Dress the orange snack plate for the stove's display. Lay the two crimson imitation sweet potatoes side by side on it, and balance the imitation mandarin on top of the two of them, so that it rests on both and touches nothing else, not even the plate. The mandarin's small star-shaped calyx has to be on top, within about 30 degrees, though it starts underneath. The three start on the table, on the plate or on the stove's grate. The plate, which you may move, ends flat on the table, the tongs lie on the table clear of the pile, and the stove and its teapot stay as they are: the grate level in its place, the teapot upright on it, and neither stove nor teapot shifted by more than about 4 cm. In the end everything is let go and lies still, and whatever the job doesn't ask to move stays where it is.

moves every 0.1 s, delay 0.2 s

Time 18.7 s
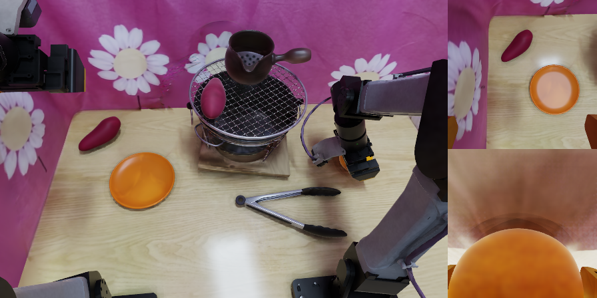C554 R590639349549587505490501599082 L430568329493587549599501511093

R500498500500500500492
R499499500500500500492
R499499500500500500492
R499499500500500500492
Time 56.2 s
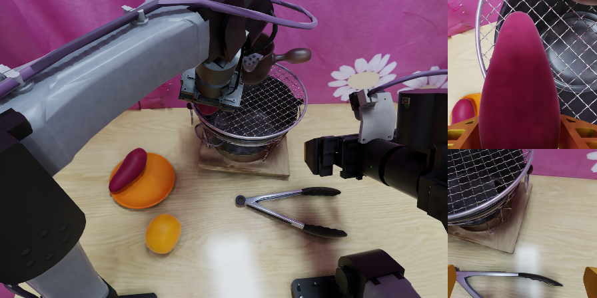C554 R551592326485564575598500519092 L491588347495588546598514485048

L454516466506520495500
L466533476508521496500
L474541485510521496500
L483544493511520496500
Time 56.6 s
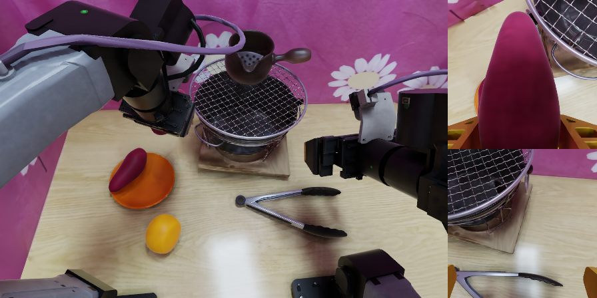C554 R551592326485564575598500519092 L470594332502588547595512472048

L488542498512518496500
L492536495507512497500
L493532490502505497500
L499515496502503497500
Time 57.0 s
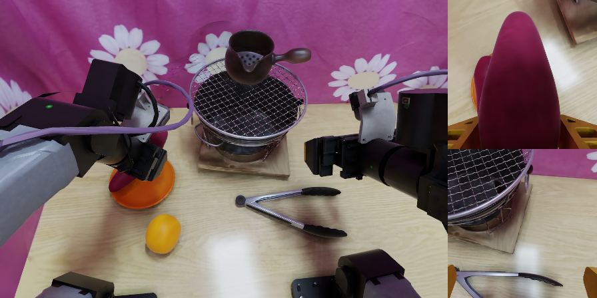C554 R551592326485564575598500519092 L460614325508588547591513461048

L502503500503502497500
L505495505505502496500
L505494504504502496500
L505495503503502496500
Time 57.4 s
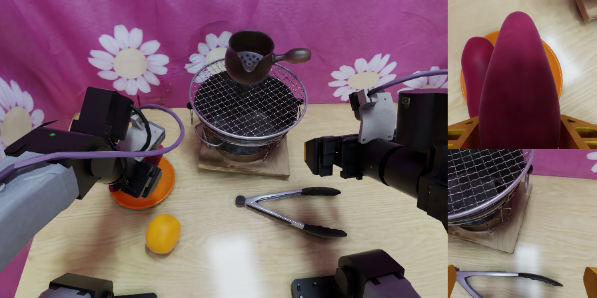C554 R551592326485564575598500519092 L459619323507589546591513461048

L504495501503502496500
L504496501502501497500
L503498500
hold
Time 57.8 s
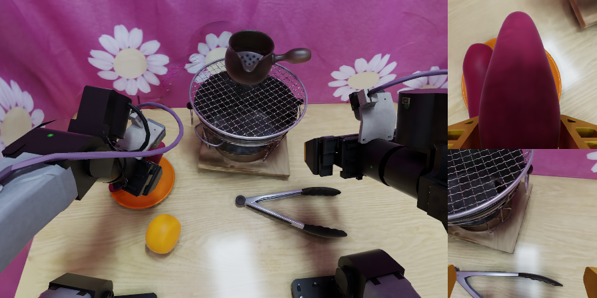C554 R551592326485564575598500519092 L460617324510587548591512460048

hold
hold
hold
hold
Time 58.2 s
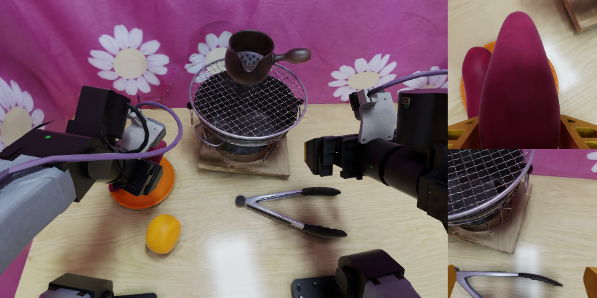C554 R551592326485564575598500519092 L460617324511587548591511460048

L503509507504500499500
L506518513508499498500
L507530514508500498500
L507534516509500498500
L505532512505500499500
L503529506501500500500
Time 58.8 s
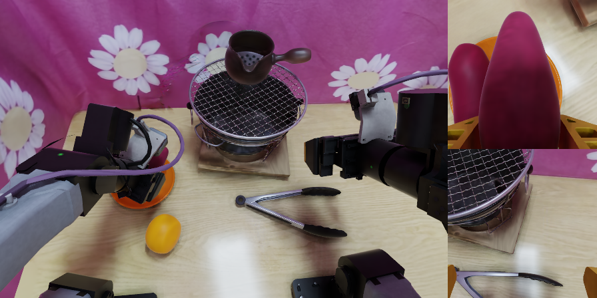C554 R551592326485564575598500519092 L461627324512585552591512460048

L501520501498499500500
L501517496496499501500
L501511496497499501500
L501508497
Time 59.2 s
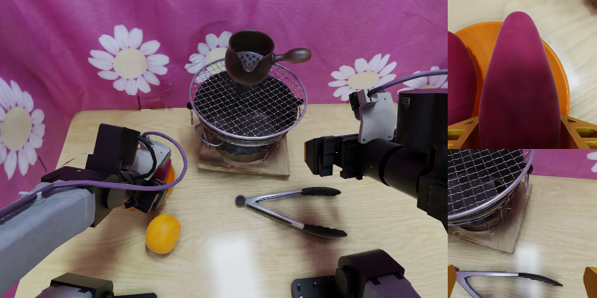C554 R551592326485564575598500519092 L461635324512586550591512459048

L500505499
L499504500
L499504499
L499504499
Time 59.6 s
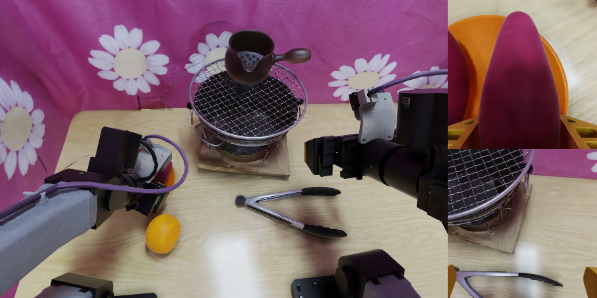C554 R551592326485564575598500519092 L461636324512586550590511459048

L499504499
L499503499
L498501500
L498501500
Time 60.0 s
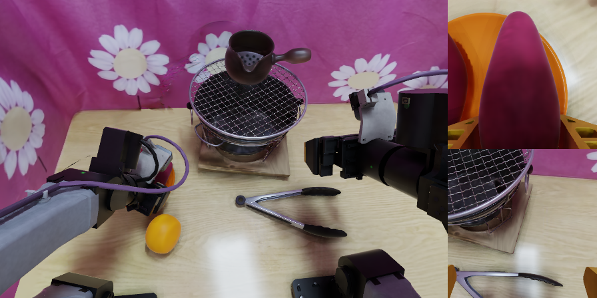C554 R551592326485564575598500519092 L462637323512587549591510459048

hold
hold
hold
hold
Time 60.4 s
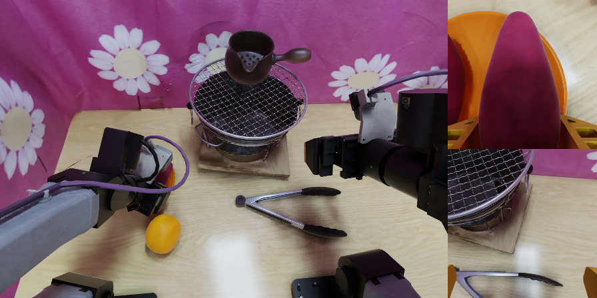C554 R551592326485564575598500519092 L461637323512587549591510459048

hold
hold
L500500500500500500514
L500500500500501500509
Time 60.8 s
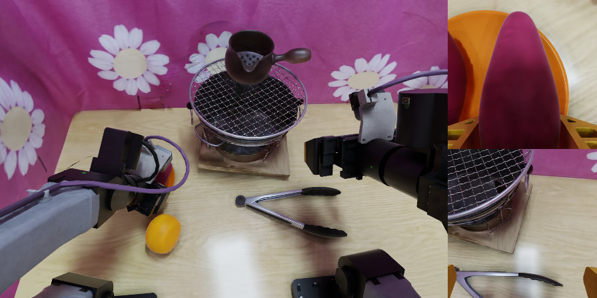C554 R551592326485564575598500519092 L461637323511587549591511460048

hold
hold
hold
hold
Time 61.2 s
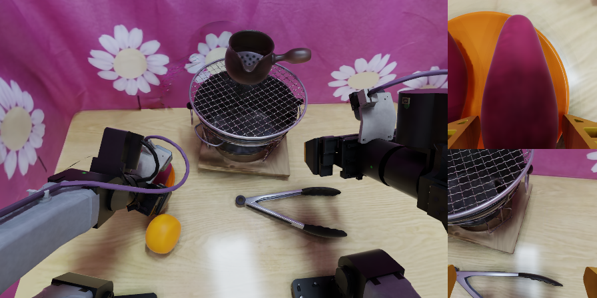C554 R551592326485564575598500519092 L461637323511586549591511460058

hold
L497492487494500501500
L495484474489499503500
L496467463483493499500
L498451460481486494500
L505456468479473485500
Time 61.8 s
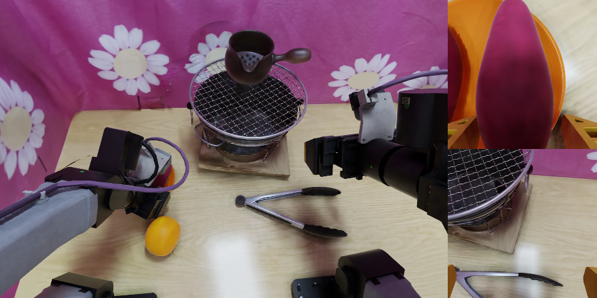C554 R551592326485564575598500519092 L461635319510590543591509460058

L509470472476463479500
L511485471472459477536
L511491471470458477536
L511491471469458480519
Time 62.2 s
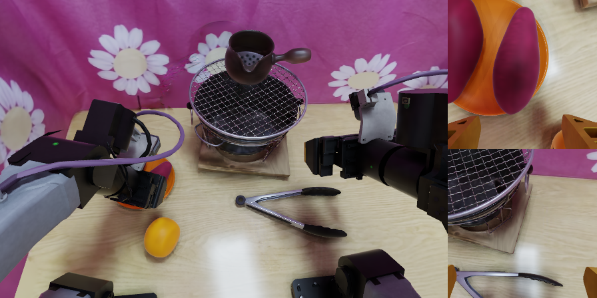C554 R551592326485564575598500519092 L461623315513594532599492486074

L510489472469457481500
L510488473469457483500
L509487473469457485500
L509488472468457487500
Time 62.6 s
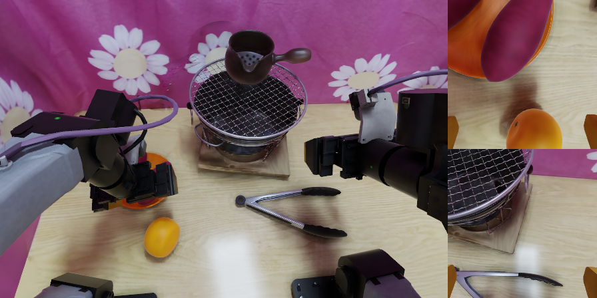C554 R551592326485564575598500519092 L463621310519597515593477529092

L510487471467457488500
L510487471466457490500
L510486472466457491500
L509487475470462492500
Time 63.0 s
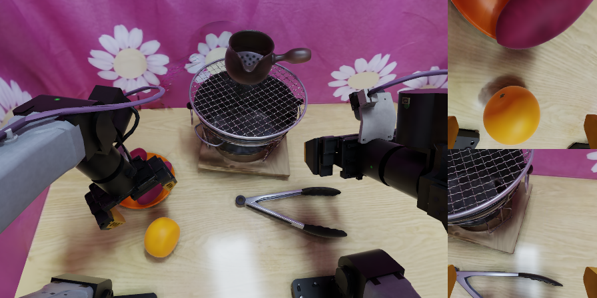C554 R551592326485564575598500519092 L464621305526597498572482568092

L507487478473468494500
L505488484481479495500
L504490489487488496500
L504490490491493496500
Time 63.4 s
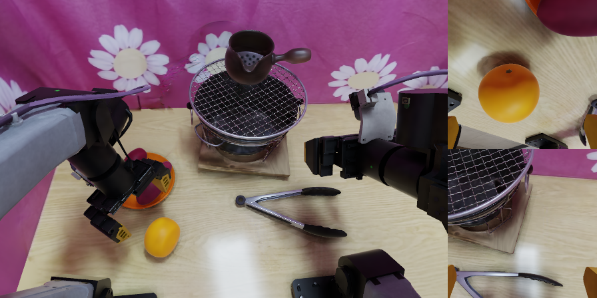C554 R551592326485564575598500519092 L465620302532594487547496588092

L504490490492496496500
L504490490493496496500
L504490490493497497500
L504489490493497497500
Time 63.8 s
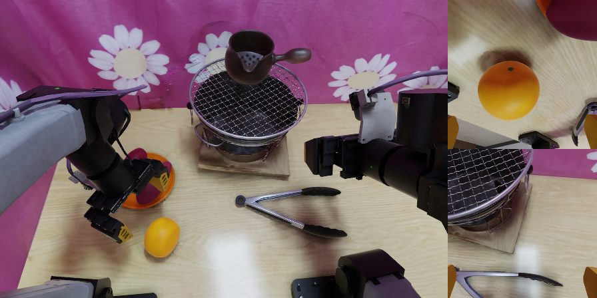C554 R551592326485564575598500519092 L465620302533593487544497590092

L504489490493497497500
L503491490494497497500
L502495490494498498500
L501497491495499499500
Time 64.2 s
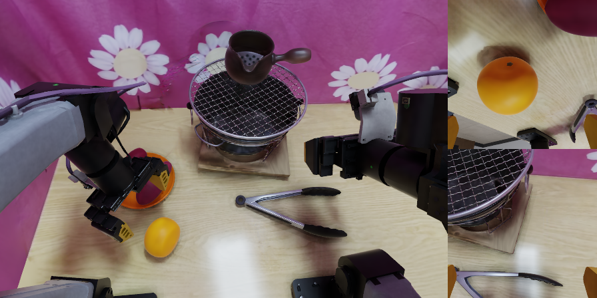C554 R551592326485564575598500519092 L466618302535593486543498590092

L501498495
L500499498
hold
hold
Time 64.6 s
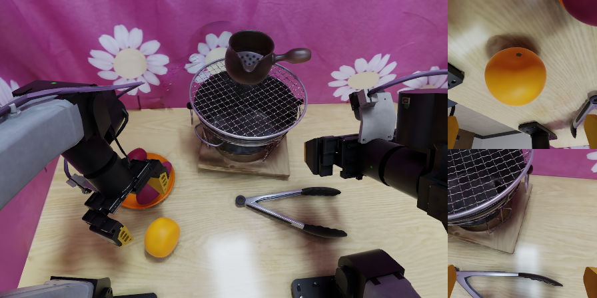C554 R551592326485564575598500519092 L466618299536591482542502591092

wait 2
L504513504504506500500
L508525506508511500500
L514539505508512499500
L518549503508512499500
L517546501506507499500
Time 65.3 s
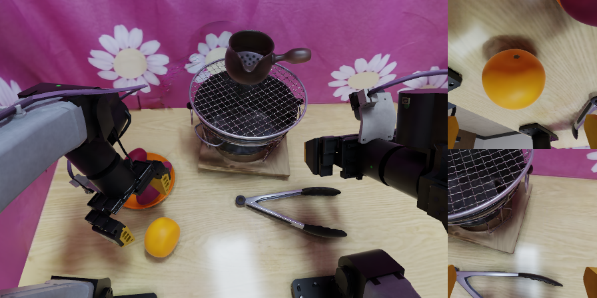C554 R551592326485564575598500519092 L468622299535592481546500589092

L516540500505503499500
L511529496502501500500
L507522490499502500500
L503514492
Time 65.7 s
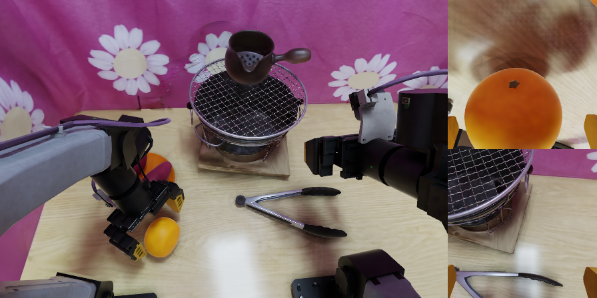C554 R551592326485564575598500519092 L472634296534592479552501585092

L502510494
L502508497
L502507498
L502507497
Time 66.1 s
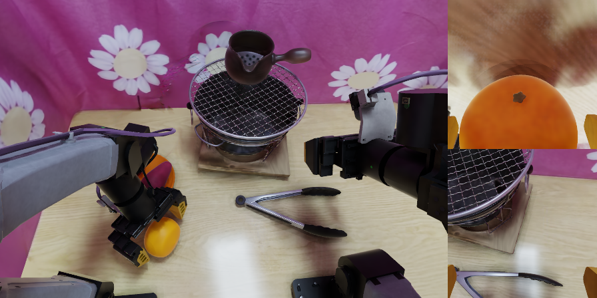C554 R551592326485564575598500519092 L472636295534591478552502585092

L502507497
L502506497
L501503499
hold
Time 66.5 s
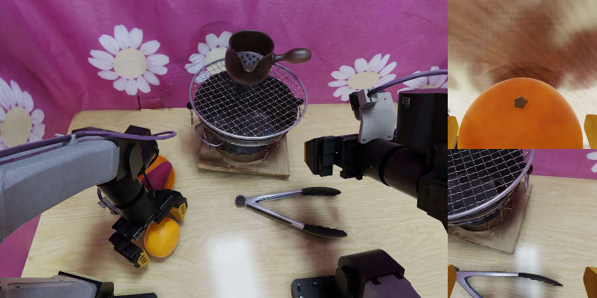C554 R551592326485564575598500519092 L473637294534591477553502585092

hold
hold
hold
hold
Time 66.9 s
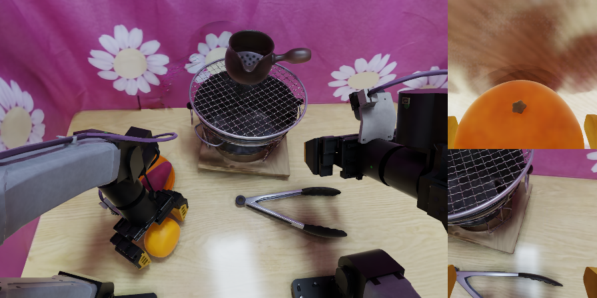C554 R551592326485564575598500519092 L473637295534592478553501585092

L500500500500500500495
L500500500500500500495
L500500500500500500492
L500500500500500500492
L500500500500500500492
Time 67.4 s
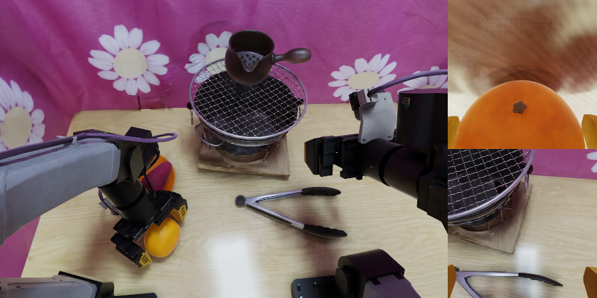C554 R551592326485564575598500519092 L473637295534592478553501585086

L500500500500500500492
L500500500500500500492
L500500500500500500492
L500500500500500500492
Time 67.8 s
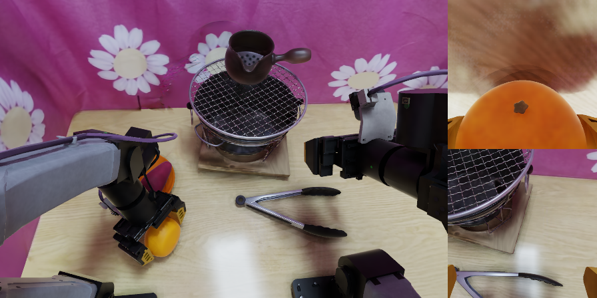C554 R551592326485564575598500519092 L473637295534592478553501585075

L500500500500500500492
L500500500500500500492
L500500500500500500495
L500500500500500500506
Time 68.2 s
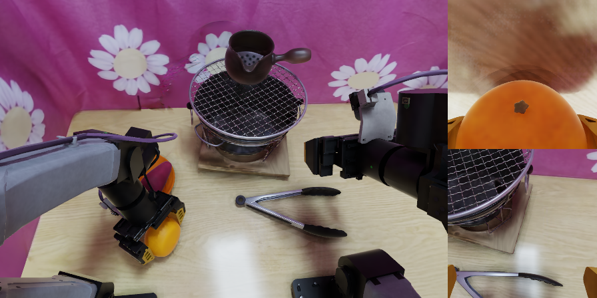C554 R551592326485564575598500519092 L473637295534592478553501585073

L496487493497501502500
L493473487493502503500
L482461496499508515500
L472452509507514527500
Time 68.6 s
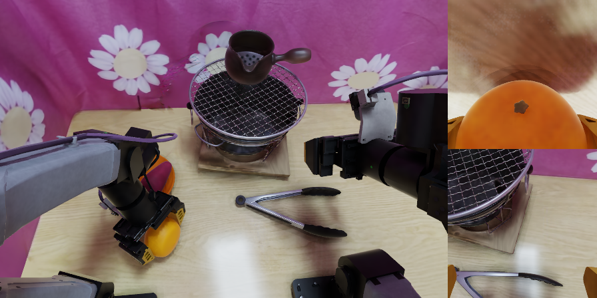C554 R551592326485564575598500519092 L473636293533591475553504585073

L471456526520519534500
L472464536527519537500
L473469537531517537500
L474468541535514536500
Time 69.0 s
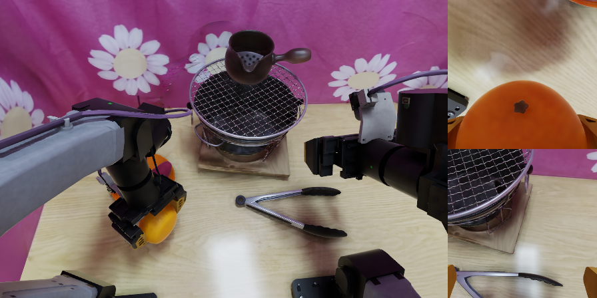C554 R551592326485564575598500519092 L470624300510598485566505575073

L477463544539511534500
L480458548544509531500
L485459547543506524500
L488460543541504519500
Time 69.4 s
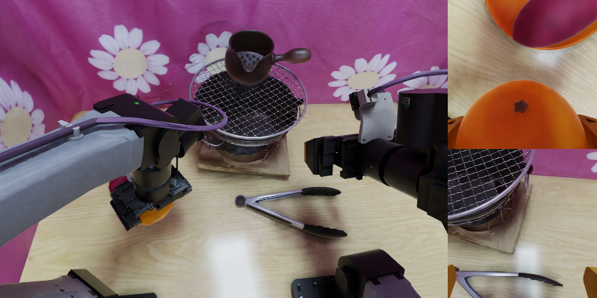C554 R551592326485564575598500519092 L467619307479597513578508563073

L492471530529502512500
L494482517519502508500
L494487511512500505500
L494488510511499504500
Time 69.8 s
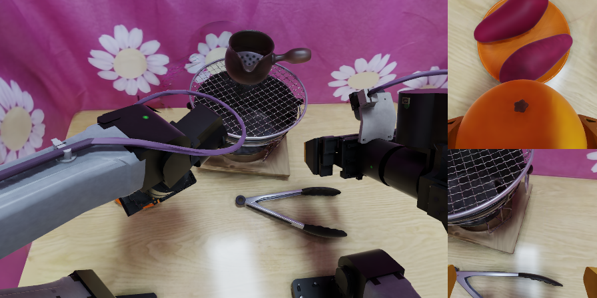C554 R551592326485564575598500519092 L467614313470588537581503558073

L494486511511499503500
L494486511511499503500
L493486511510499503500
L494486511510499503500
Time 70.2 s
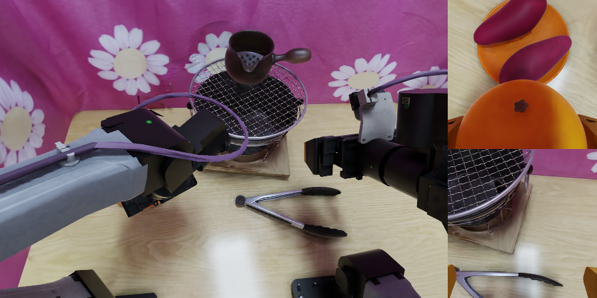C554 R551592326485564575598500519092 L467614313470587538581503558073

L494488509509499503500
L495491507507499502500
L497494505504499502500
L498497503
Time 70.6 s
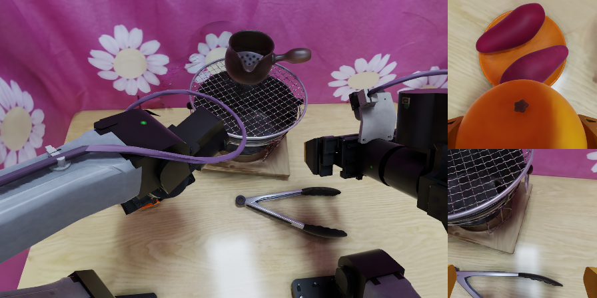C554 R551592326485564575598500519092 L466611315468584543581501559073

hold
hold
hold
hold
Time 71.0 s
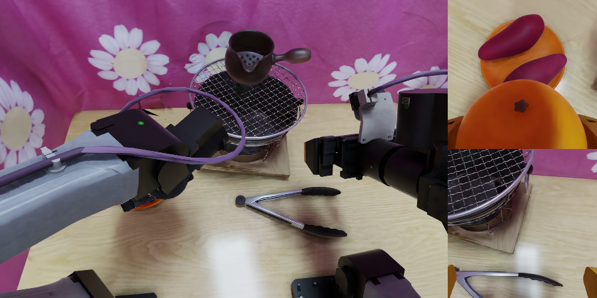C554 R551592326485564575598500519092 L465610316466583545581501559073

L500498513508503502500
L498496525516506505500
L492494538528506511500
L487490546536506515500
L484489546538501517500
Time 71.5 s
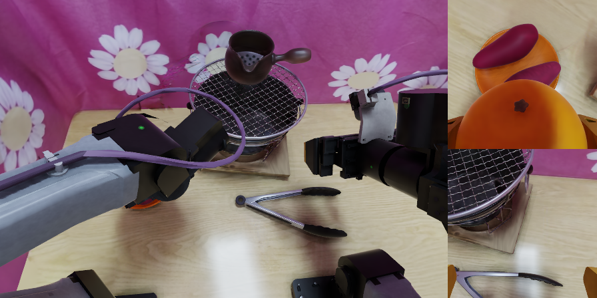C554 R551592326485564575598500519092 L464611320465576555583498556073

L482487545538496517500
L483491539532492515500
L484497533527490513500
L489511522516493509500
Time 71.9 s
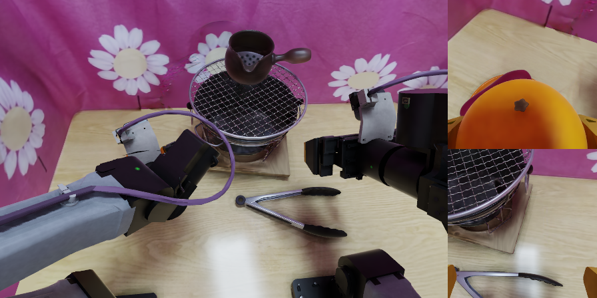C554 R551592326485564575598500519092 L459613330454548575584495554073

L493521512508496504500
L495522505502498502500
L496521500498500502500
L495517498497500503500
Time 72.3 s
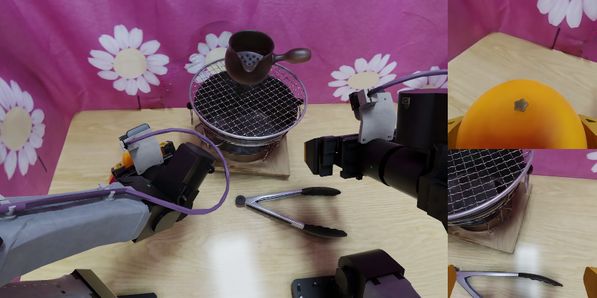C554 R551592326485564575598500519092 L456620334447537576581496558073

L494514497496500504500
L495510499497500503500
L496507499497500503500
L496505500
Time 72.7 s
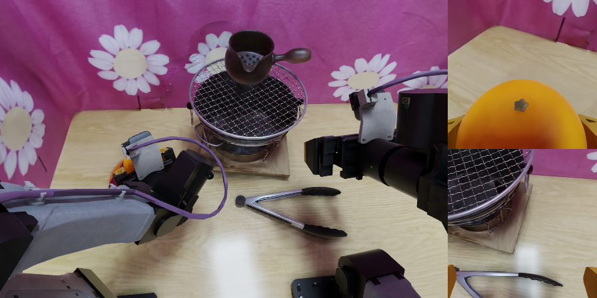C554 R551592326485564575598500519092 L455623333446538575581499558073

L496505500498500502500
L496505500498500502500
L497505500
L497505499
L499504499
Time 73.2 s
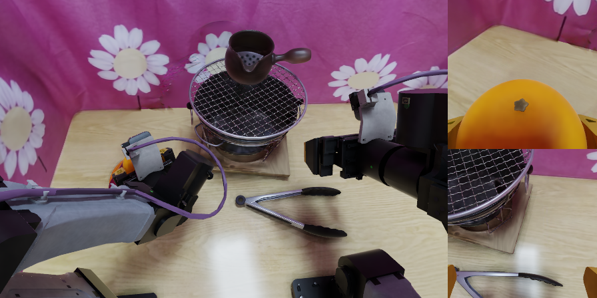C554 R551592326485564575598500519092 L455624333446538575581500559073

L499502500
hold
hold
L501501500500500500521
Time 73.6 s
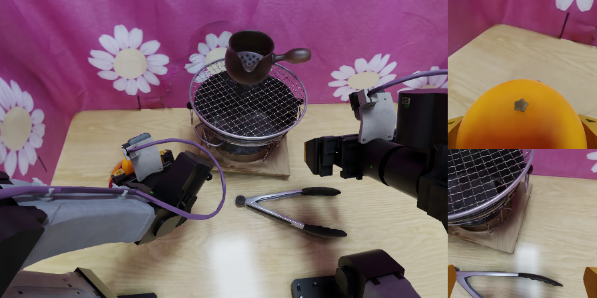C554 R551592326485564575598500519092 L454624333445538575581502558073

L501501500499500500521
L501501499499500500513
hold
hold
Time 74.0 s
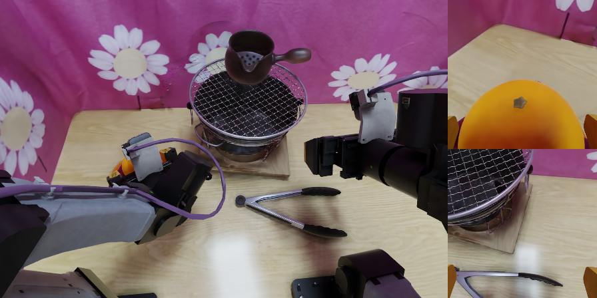C554 R551592326485564575598500519092 L454625333445538575581502558092

hold
L499499494498499501500
L498498488497498501500
L499490482497497502500
L501481478499496503500
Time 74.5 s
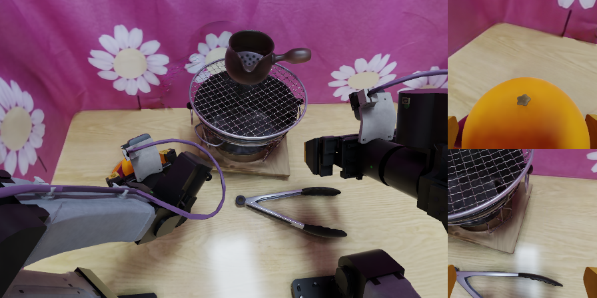C554 R551592326485564575598500519092 L453626331444540573580505559092

L503472476501495501500
L501470473500494501500
L501467471501494501500
L501464471502495502500
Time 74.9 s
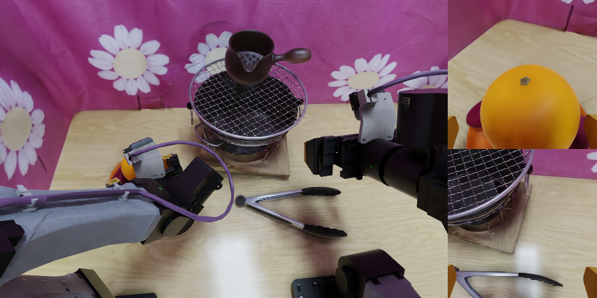C554 R551592326485564575598500519092 L457621326443541571580506560092

L503465474504496502500
L504466478505498502500
L508475486504500502500
L513482494503503502500
